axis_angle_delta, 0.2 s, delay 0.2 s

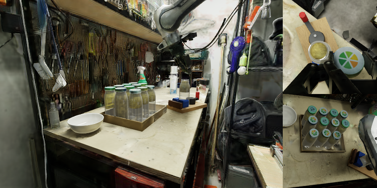R 456 -324 235, -37 -31 -87, -62 79 -2, 52. Camera 311 492 262, 46 -87 -19, -88 -47 -1

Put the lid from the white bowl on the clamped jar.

position: 0.5 -5.8 0.2; rotation: -0.36 0.45 0.82 17.9; gripper: 1.2
